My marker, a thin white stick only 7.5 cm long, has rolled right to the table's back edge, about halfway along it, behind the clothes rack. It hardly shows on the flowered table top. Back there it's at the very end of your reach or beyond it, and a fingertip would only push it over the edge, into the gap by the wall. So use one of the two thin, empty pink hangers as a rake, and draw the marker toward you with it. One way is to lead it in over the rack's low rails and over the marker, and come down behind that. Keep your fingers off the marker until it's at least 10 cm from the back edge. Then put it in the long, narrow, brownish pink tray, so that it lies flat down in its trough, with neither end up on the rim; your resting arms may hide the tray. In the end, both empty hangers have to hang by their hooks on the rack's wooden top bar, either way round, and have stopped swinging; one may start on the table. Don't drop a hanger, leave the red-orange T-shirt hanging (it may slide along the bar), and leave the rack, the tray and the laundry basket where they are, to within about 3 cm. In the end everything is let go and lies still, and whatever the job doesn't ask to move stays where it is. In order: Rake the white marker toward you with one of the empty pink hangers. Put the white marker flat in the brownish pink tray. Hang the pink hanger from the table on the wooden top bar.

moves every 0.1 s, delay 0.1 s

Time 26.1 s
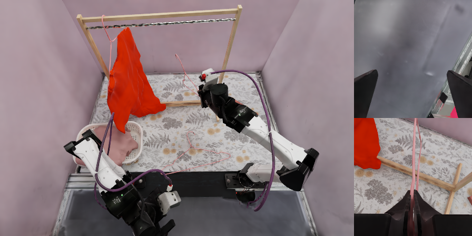C559 R525662379460527587590492544003 L489696251558581495542465416093

R461503517520504515498
R458503515520504515498
R458503513520504514498
R461497501520504513498
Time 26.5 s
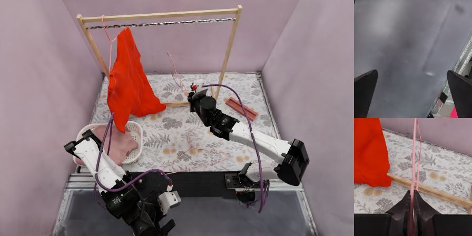C559 R513669381458509590591496542003 L489696251558581495542465416093

R464490490519504512498
R470485484517503511498
R473481479516504510498
R476485477514505508498
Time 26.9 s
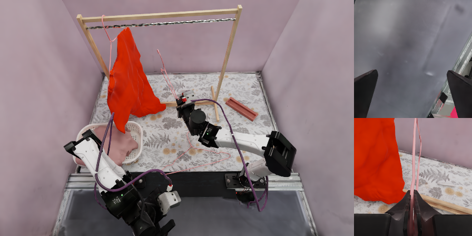C559 R500670377458490590591500542003 L489696251558581495542465416093

R479491478511505505498
R477493475510504504498
R477493475511504504498
R478493478510504503498
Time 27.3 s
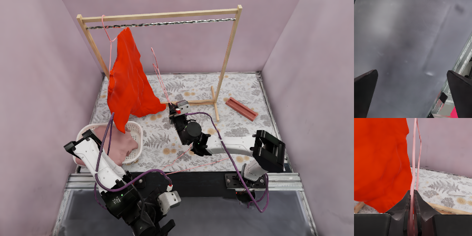C559 R492666368462477589591504540003 L489696251558581495542465416093

R473481481512506503498
R470465485513508504498
R470446496514512504498
R473441505513514501498
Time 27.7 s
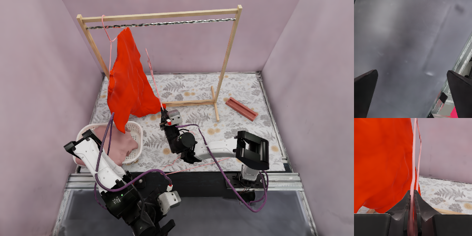C559 R483662361467466588593506537003 L489696251558581495542465416093

R479442514512515498498
R481446517511515495498
R484456515509512492498
R484465513506509489498
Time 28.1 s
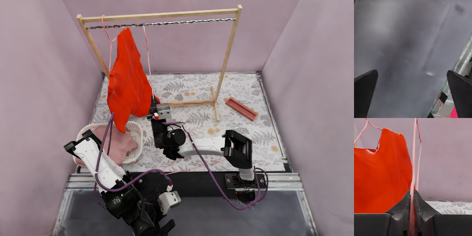C559 R476642362483454587596513526003 L489696251558581495542465416093

R487477519504507488498
R487483527503505487498
R485496537503504486498
R482505543502502485498
